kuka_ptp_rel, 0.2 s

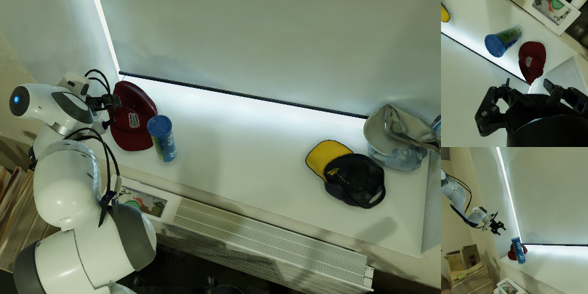R joints 23 13 0 -111 -43 137 38, 656 190 284, 47 -30 -83, -11 91 -40, 88. Camera 6 -155 1282, 46 0 -89, 0 -100 0

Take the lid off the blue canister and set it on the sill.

PTP_REL {A1 -3.67, A2 -1.76, A3 -0.20, A4 -1.63, A5 8.48, A6 1.70, A7 -8.69}
GRIP(87.8)
